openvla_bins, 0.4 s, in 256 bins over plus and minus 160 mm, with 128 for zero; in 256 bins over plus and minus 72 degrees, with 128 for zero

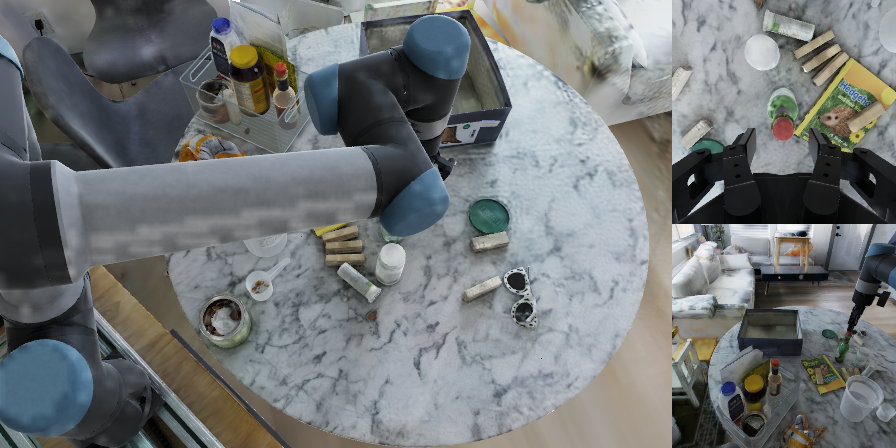R 117 -76 791, 0 45 89, -88 -42 21, 48. Camera 885, 0 -45 -89

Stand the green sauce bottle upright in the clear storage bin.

128 142 156 128 128 128 144
